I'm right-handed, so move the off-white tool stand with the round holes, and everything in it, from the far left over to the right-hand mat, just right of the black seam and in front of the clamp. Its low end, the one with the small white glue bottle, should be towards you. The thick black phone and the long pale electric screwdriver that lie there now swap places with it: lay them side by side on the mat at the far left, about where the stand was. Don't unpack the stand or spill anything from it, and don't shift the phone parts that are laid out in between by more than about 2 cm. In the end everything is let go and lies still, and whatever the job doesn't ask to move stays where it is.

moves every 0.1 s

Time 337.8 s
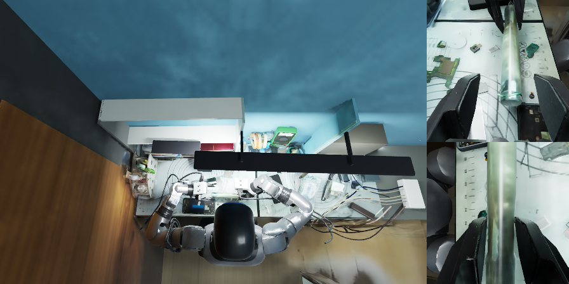C570 R527763276442578475505534594023e584720260 L500753280587549497497499400048e441730239

R498495506 L502496500
R498495507 L503496499
R498495506 L502496500
R498497504 L502497500
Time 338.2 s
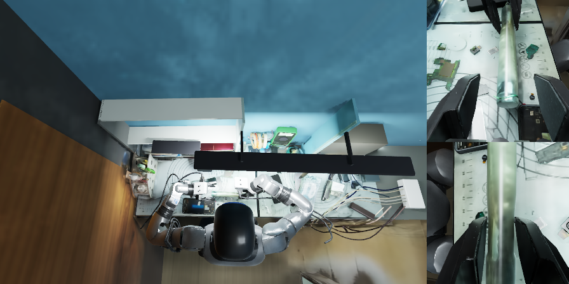C570 R526762277442578476505533594023e584720260 L500753280588548496496500400048e441730239

R499498502
hold
hold
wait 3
L502503499
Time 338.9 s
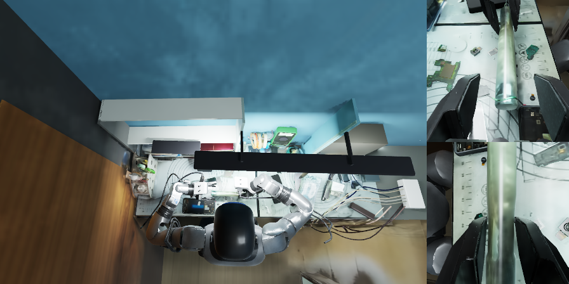C570 R526761277441578477505532595023e584720260 L501752280588548496495501400048e442730239

L504507499
L507513499
L508517499500501501500
L508519499
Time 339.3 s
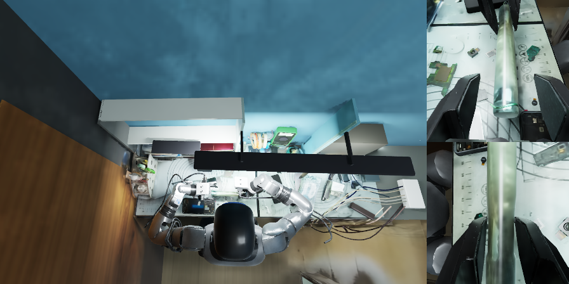C570 R526761278441578477505532595023e584720260 L504756279588547495494501400048e443733240

L508518498
L506515499
L505513499500501501500
L503510499
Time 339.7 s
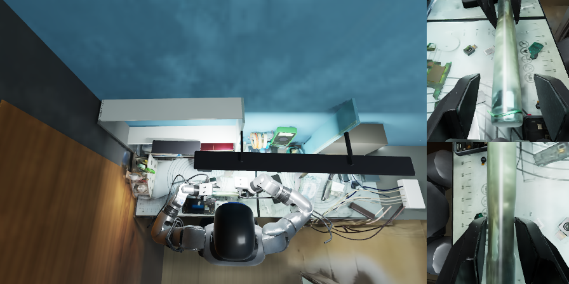C570 R526761278441578477505532595023e584720260 L506760279588547495494501400048e445735240

L503508499
L501505499500501501461
L500503499500501501461
L500503499500501501475
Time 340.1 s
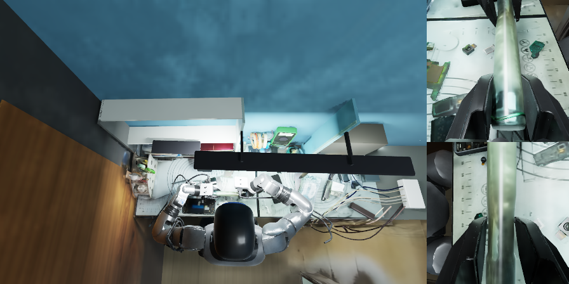C570 R526761278441578477505532595023e584720260 L507761279588547495493501400022e446736240

L500502499500500501487
L500503499500500501487
L500502499500500501487
L500502498
L500501499
L499501499
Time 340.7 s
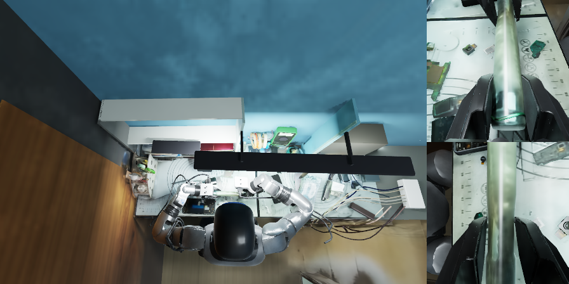C570 R526761278442578477506532595023e584720260 L507761279588548495493502400022e446736240

hold
R499500500500499500519
R499500500500499501519
R500501499499500500513
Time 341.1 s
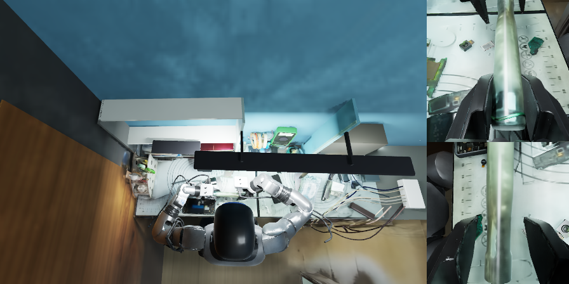C570 R526761278441577477504531595040e584719260 L506762279587549494493500400022e445735240

R501502498 L501497502
R509494501 L487498503
R516485503 L474498504
R522482506499508502507 L457498503501492499490
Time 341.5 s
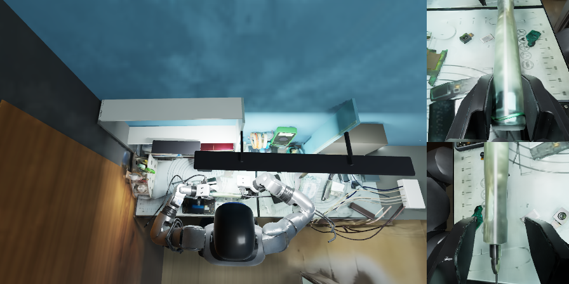C570 R530759279442578478507532594042e586717259 L500763278587549494494499400022e444733237

R520483507499515505507 L448496502501484499490
R515492505498521506512 L447495500502476499490
R509498507498524507509 L451492502504472498490
R507503506498525506512 L453492501505470499490
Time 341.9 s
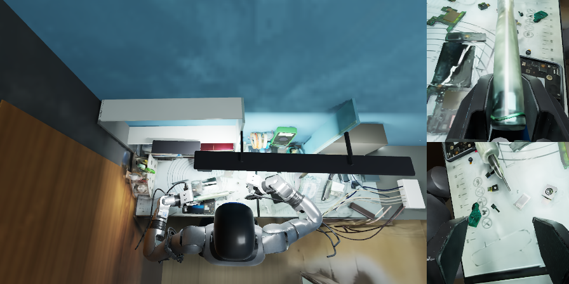C570 R535758280434575489525536590055e590716252 L484764275586549513517496402022e441727225

R508503507498526506509 L452492501505470500490
R509504507498526506513 L452493501505470501490
R508504507498527506509e498517473 L452495502504470501490
R511504507499527504512e496517472 L454497502503470501490
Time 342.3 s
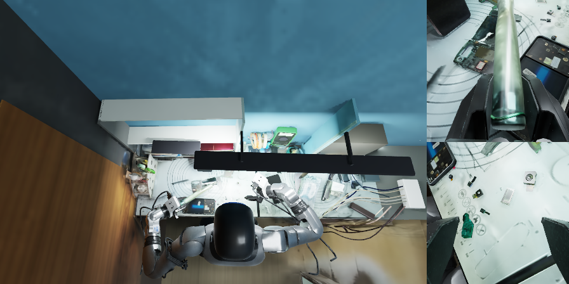C570 R539761281429570508550542575071e591721242 L469763273575549544551499414022e444723211

R516504506500527502508 L455498503502469501490
R528505502502525496507 L457500503502469501490
R535505498503523492500 L458501504501469501490
R544504496505520486500 L458502503500469500490
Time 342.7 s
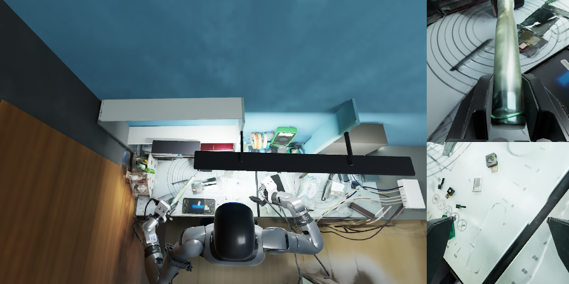C570 R549765281441574531576538553081e591723229 L453763274551548572581501442022e449723204

R549503495506518482500 L457503502499469500490
R551503495506517480500 L458504501499469500490
R553503495506517479500 L460506501499469501490
R548503496506515481500 L467508501499471501490e514510493
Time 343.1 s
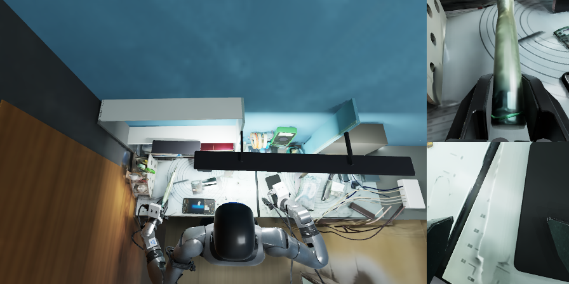C570 R567767278467583545592517536081e591719218 L440765275522548585597500475022e453724201

R543503496505513483500 L473509502499474501490e514512496
R531502497504510487500 L481507501499482501490
R523502497502507490500e495502491 L486506499498488502490
R512501498501503495500 L491503498499493502490
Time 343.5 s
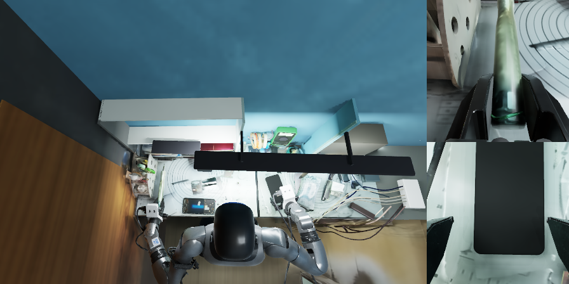C570 R577768278484584552597503526081e589718214 L434767276504548588600499496022e456727201

R507501497500501497500 L495502498499497501490
R503501497 L497501497
R502501497 L497501497
R501501497 L497500497
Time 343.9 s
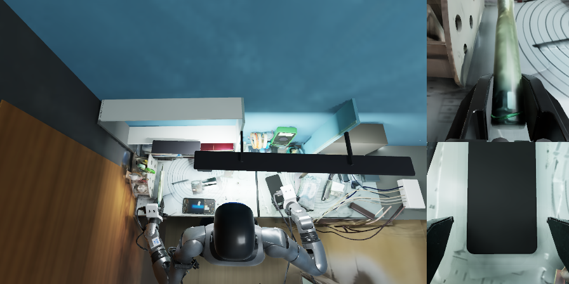C570 R578768278485583553597501525081e589719214 L433767276502548588600499498022e457728201

R501501497 L497500497
L497500498
L498500499
hold
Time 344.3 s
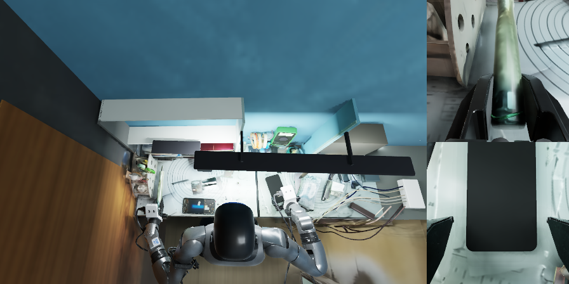C570 R578768277486584553597501525081e589718213 L433767276502548588600500498022e456728201

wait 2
R500503501 L499504500
R500507502 L498508501
R499513501 L498512503
R499516502 L499515504
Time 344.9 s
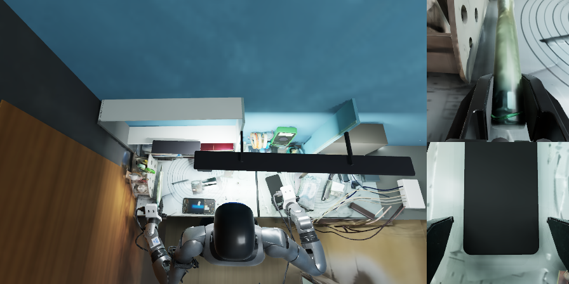C570 R578770278486584553597501525081e588719213 L432769276501549587600501498022e456729201

R499515502 L498515503
R499513501 L499514502
R499509500 L500510502
R499507500 L501507502
